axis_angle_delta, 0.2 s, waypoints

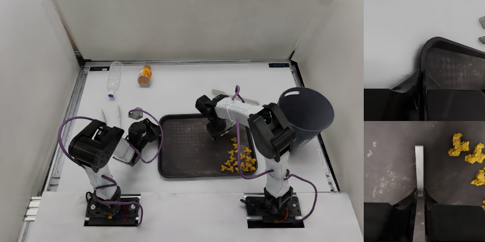R 296 -113 19, 14 -29 -95, -87 -49 3, 8. L 344 142 21, 86 -30 -41, 2 -79 62, 7. Camera -179 21 945, 52 2 -86, 0 -100 -2

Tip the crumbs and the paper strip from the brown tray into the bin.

right position: -2.7 -3.4 0.3; rotation: -0.07 -0.15 -0.99 5.4; gripper: 0.0
left position: -0.1 0.0 -0.4; rotation: 0.56 0.64 -0.53 0.9; gripper: 0.0
